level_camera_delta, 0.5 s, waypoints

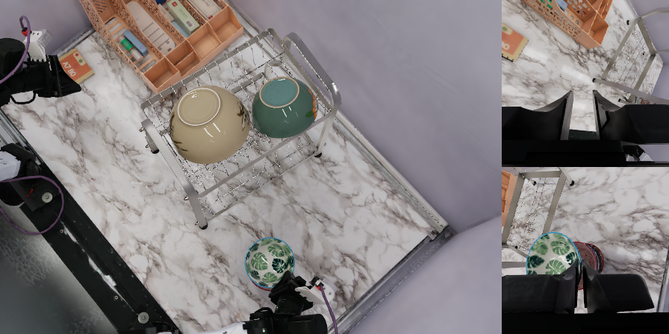R 89 1394 91, 30 53 79, 74 39 -55, 4. L -457 1351 563, 60 65 46, 80 -54 -28, 35. Camera 1592, 0 97 25, 100 0 0

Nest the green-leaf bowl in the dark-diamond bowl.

R505551497498500499496 L500500500500500500501
